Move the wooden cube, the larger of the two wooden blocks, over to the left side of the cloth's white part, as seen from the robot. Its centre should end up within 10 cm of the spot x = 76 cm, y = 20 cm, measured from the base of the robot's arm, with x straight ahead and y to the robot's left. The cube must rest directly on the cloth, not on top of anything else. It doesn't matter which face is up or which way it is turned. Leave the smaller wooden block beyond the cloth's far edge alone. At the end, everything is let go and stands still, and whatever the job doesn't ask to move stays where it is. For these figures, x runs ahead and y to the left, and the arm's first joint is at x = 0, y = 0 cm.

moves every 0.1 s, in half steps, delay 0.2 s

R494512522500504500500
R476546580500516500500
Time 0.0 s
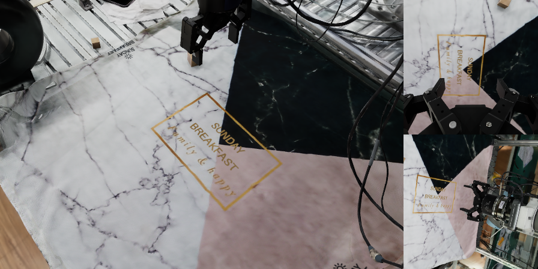C554 R510631392502600500427501432088

R458594654501530502500
R450640707501542502500
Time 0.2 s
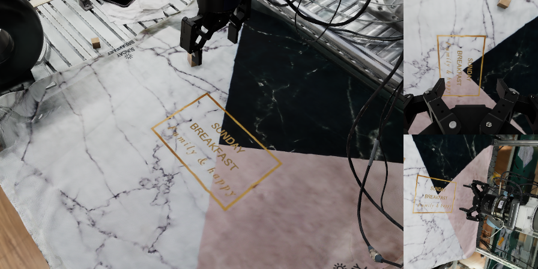C554 R507636401501600500423501436088

R458666714501544502500
R471664683501540502500
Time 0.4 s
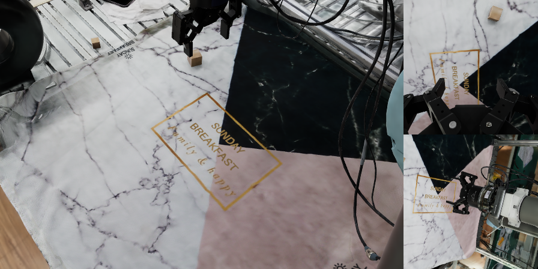C554 R503646415501600500417501444088

R486620622501526502500
R496558555500512500500
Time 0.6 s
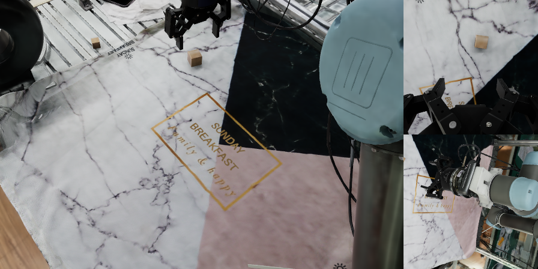C554 R500664436500600500409500458088

R500514515
hold
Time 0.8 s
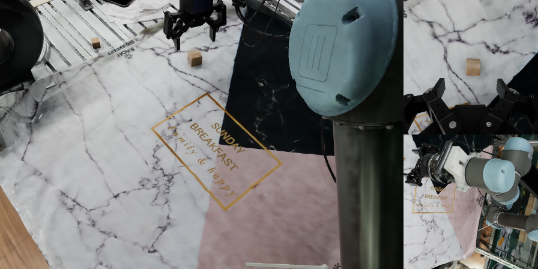C554 R500669440500600500408500461088

hold
hold
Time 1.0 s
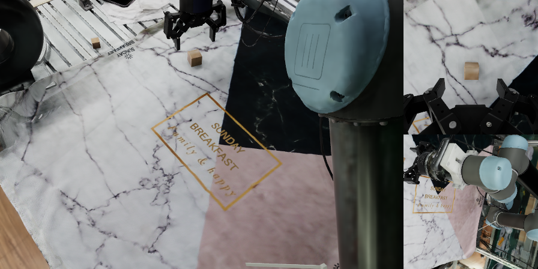C554 R500669440500600500408500461088

R498508501
R499516503
R499522503
R501522502
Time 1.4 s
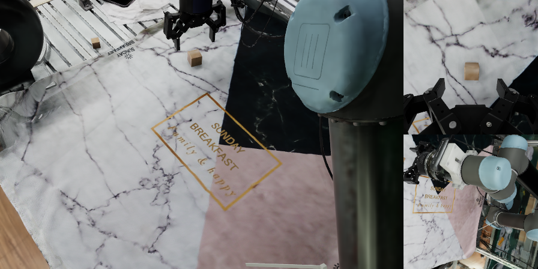C554 R499670441500600500408500461088

R502520499
R503518501
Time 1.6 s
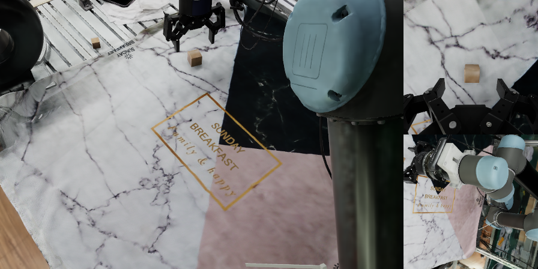C554 R499672441500600500408500461088

R502518499
R501516502
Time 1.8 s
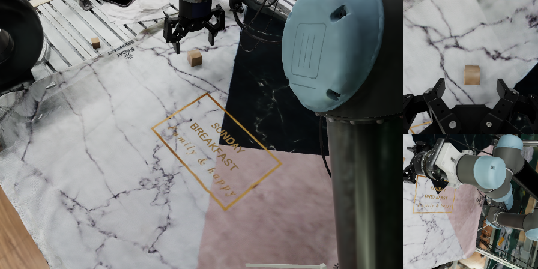C554 R499673441500600500408500461088

R501514502
R501512502
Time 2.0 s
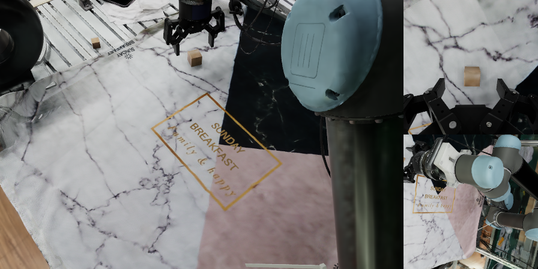C554 R499675441500600500408500461088

R502512499
R502512499
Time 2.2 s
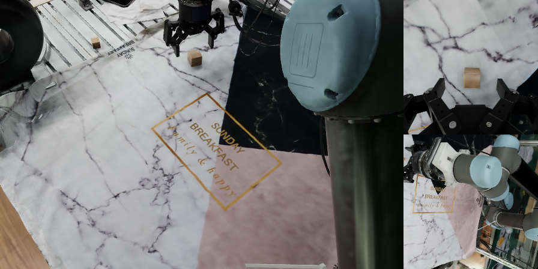C554 R499676441500600500408500461088

R502510499
R503508501
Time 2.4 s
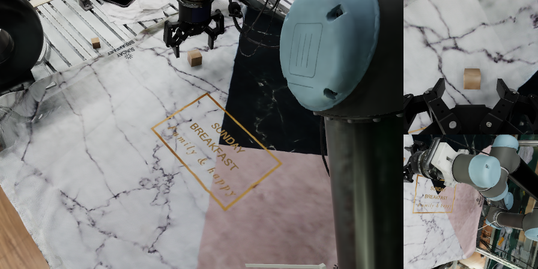C554 R499676441500600500408500461088

R503508501
R503508501
